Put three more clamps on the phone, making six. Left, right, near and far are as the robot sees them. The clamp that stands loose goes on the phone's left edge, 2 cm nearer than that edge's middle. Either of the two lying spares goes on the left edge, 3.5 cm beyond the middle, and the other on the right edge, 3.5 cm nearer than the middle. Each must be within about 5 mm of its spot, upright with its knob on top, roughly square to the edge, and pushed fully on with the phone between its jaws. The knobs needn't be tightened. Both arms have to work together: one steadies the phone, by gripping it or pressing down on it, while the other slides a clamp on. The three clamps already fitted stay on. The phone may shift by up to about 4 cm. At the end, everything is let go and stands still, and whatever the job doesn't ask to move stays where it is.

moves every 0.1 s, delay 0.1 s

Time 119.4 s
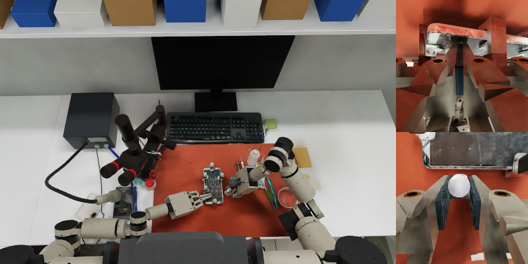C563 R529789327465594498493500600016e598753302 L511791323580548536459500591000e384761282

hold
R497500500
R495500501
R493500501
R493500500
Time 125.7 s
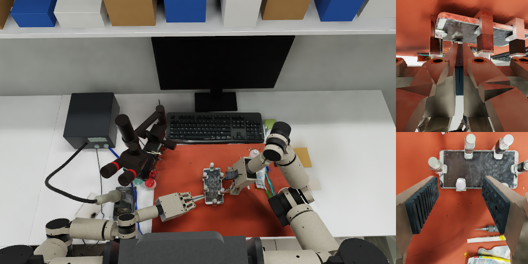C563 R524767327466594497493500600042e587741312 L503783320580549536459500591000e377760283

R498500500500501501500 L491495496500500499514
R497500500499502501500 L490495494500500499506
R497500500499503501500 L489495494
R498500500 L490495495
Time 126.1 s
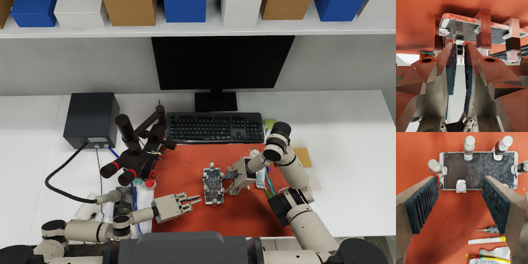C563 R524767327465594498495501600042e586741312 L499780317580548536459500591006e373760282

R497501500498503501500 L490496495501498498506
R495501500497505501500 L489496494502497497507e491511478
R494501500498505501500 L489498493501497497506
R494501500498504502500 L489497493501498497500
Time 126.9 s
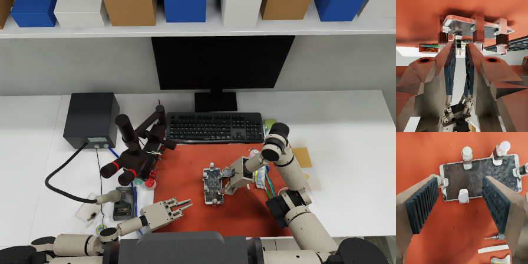C563 R520767327461592497507507600042e584742311 L491777313581541543454499589012e366765268

R494501500497505502494 L488499492501496496510
R494501500497506502500 L488499493501496496500
R493501500497506502500 L488499492502496496500
R493501500497505502500 L488499492502496496500
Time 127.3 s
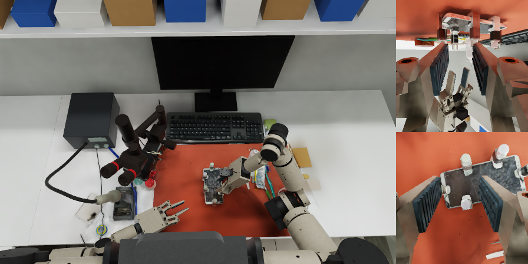C563 R517767328459591496515511598036e583743310 L486776309580534549449499586023e362767254

R497501500499503501500 L493500495
R496500499498503501494 L493501495500498498512
R493501500497506502494 L490498494502497497512
R492501500497507502495 L488499493502496496508e497497457
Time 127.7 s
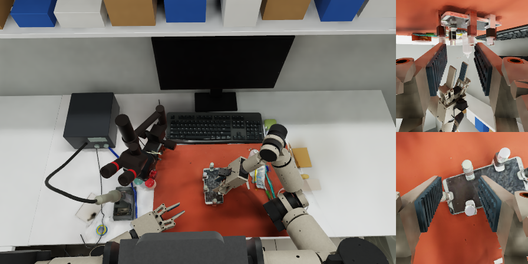C563 R514768328456590496523515596032e582745309 L482775307580528554445498583033e360767240

R492501500496507502500 L488500492501496496500e499495453
R493501500497506502500 L489501493501496497500
R490501500496508503494 L492500494501497497505
R487501500494511503494e499503497 L493500495500497497505
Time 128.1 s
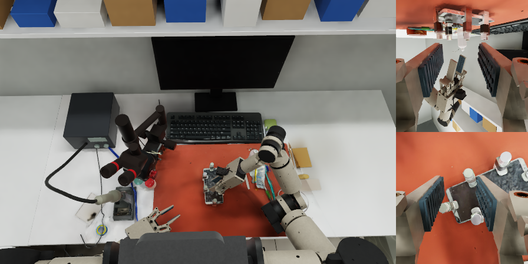C563 R511768328452588496533522592029e581746307 L477774304578523558440499580036e360765225

R488502500495510503500e501502498 L493500496500498498500
R489502501495510503494 L496500498
R487502500494512504494 L499501499
R488502500495511503495
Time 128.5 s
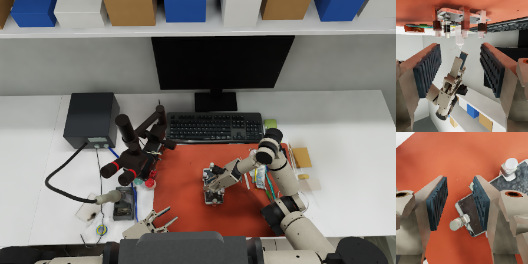C563 R506768328448586497545530584023e580747305 L476774303577521560439500579038e361763218

R488502500495510503493
R486501500494511504494
R488501500495510503500e502503497
R488501500495510503494e504503498
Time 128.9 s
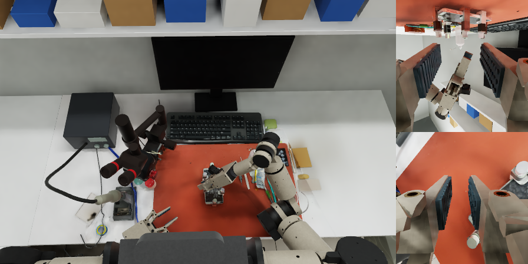C563 R500769328444583499557539572016e577750302 L476774303577521560439500579038e361763218

R488503501494512503494
R488502500495511503500
R488501500495510504500
R487502500495511504500e502504496
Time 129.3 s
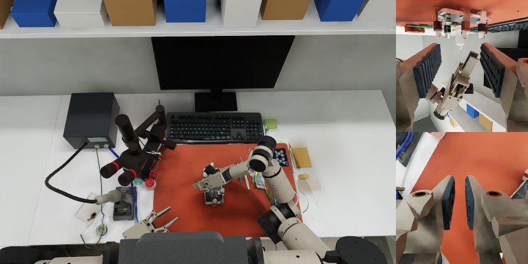C563 R495770328440580502566547558010e577752300 L476774303577521560439500579038e361763218

R488502500495510503500e504502498
R489504501495509502500
R488505501495510503500
R487506500495510503500
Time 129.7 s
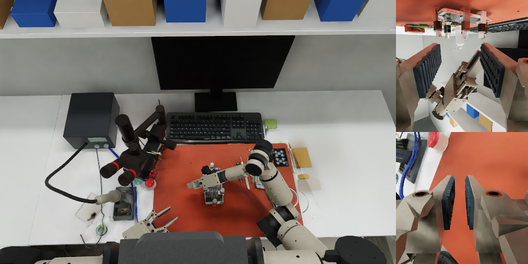C563 R490771329437577506572555543010e576753298 L476774303577521560439500579038e361763218

R491504500497506502500e504501499
R492505500498505502495e507500501
R491508502497507502495
R489508501496508502494
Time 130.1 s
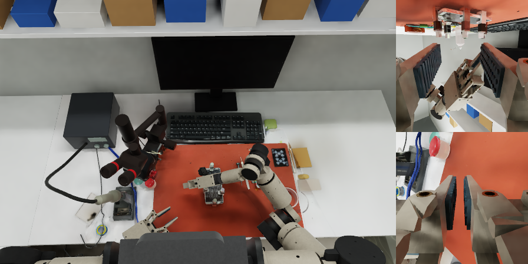C563 R486773329435575509574560532004e577755296 L476774303577521560439500579038e361763218

R489508501496508502500
R492506500497505502500e505500501
R492506500497504502500e507499503
R492509502497506501500
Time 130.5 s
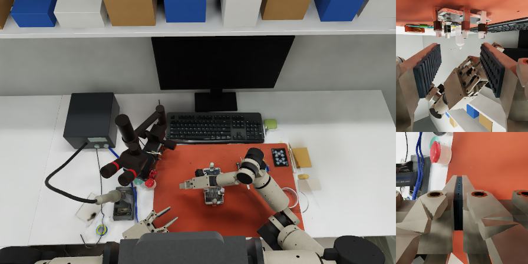C563 R481775329434574512574564521000e576756294 L476774303577521560439500579038e361763218

R489509501497507502500
R489508501497507502500
R491507500497505501500e504499503
R491507500497505502500e506498505
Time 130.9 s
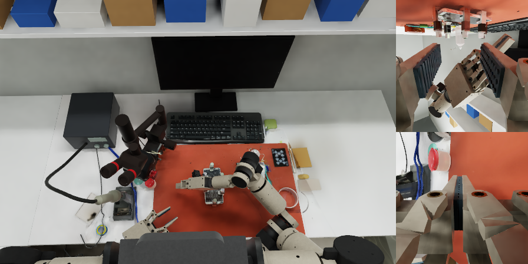C563 R476779329433573515574567510000e575757292 L476774303577521560439500579038e361763218

R491509503497507502500
R489509501496507502500
R489509500497507502500
R491507501498506501500e504497505
